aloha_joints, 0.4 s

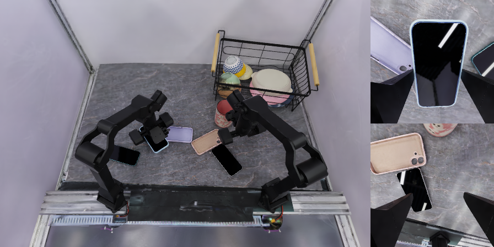R joints -37 88 67 -68 1 5, 238 -199 108, 1 -1 -100, 33 -94 1, 86. L joints 24 100 70 -60 0 119, 274 166 68, -1 0 -100, -56 83 1, 73. Camera -165 3 949, 49 2 -87, 1 -100 -2
[0.423, 1.747, 1.218, -1.047, 0.002, 2.070, 0.85, -0.647, 1.532, 1.162, -1.193, 0.011, 0.084, 1.00]

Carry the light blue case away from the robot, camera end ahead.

[0.672, 1.942, 1.401, -1.029, -0.016, 2.873, 0.77, -0.647, 1.532, 1.162, -1.193, 0.011, 0.084, 1.00]
